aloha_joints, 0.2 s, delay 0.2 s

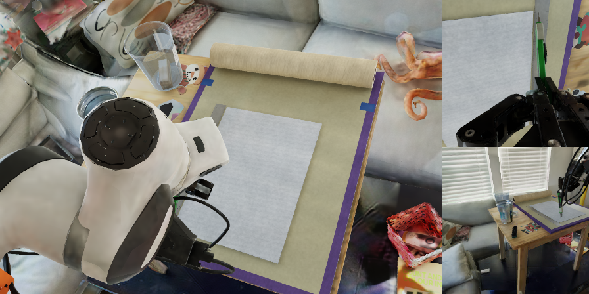R joints -25 -40 25 -144 33 123 1, 440 66 144, 32 20 -93, 26 92 29, 7. Camera 151 -179 724, 51 26 -82, 13 -97 -22
[-0.439, -0.690, 0.430, -2.521, 0.572, 2.144, 0.019, 0.08]

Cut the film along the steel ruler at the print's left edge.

[-0.437, -0.676, 0.426, -2.516, 0.571, 2.145, 0.016, 0.00]
